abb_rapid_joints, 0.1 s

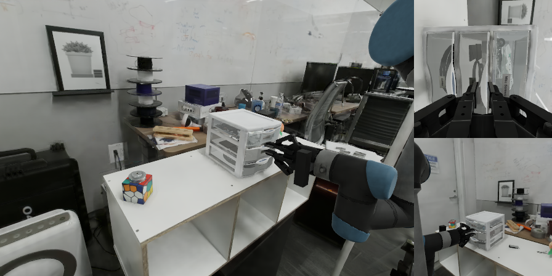R joints -211 -39 130 -261 -62 -95, 603 -70 104, 99 -4 -16, 16 0 99, 15. Camera 288 477 375, 70 -60 -39, -63 -77 7
MoveAbsJ [-211.2,-38.9,130.4,-261.0,-61.5,-95.1], vmax, fine, tool0;
g_MoveTo 15.0;

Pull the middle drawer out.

MoveAbsJ [-211.1,-39.0,130.7,-261.1,-61.6,-95.1], vmax, fine, tool0;
g_MoveTo 0.0;
